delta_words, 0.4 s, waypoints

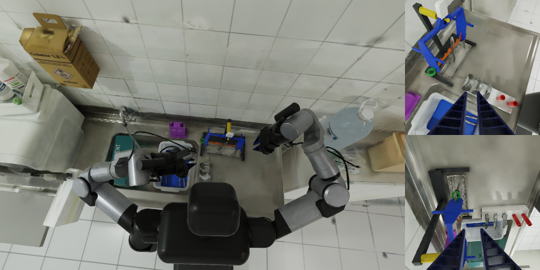R 255 902 297, -23 97 1, -11 -1 -99, 24. L -32 877 217, 67 70 24, 34 0 -94, 17. Camera 1326, 1 93 37, 100 -1 0

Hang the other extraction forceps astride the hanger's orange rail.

R right 0 tipaway 0 close 1 L left 1 down 8 away 7 tipnear 2 ccw 3 close 1
